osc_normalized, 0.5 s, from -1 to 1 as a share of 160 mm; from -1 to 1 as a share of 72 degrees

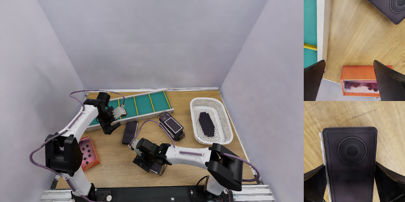R 171 17 45, 23 45 -86, 88 -48 -2, 76. L 361 241 118, 14 -18 -97, -90 -44 -5, 86. Camera -66 -8 887, 62 -3 -78, -5 -100 -1

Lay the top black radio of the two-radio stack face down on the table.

[0.003, 0.000, -0.004, 0.003, -0.001, 0.000, -0.45, 0.003, -0.003, 0.002, -0.003, -0.001, 0.001, -1.00]
